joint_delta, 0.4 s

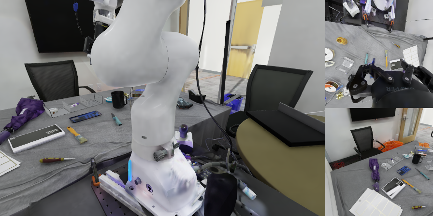R joints 1 -12 -12 -131 10 105 -20, 415 -34 320, -20 25 -95, -4 96 26, 88. Camera -315 224 433, 72 -58 -38, -63 -78 0

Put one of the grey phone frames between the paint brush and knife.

R484487487501502504554500
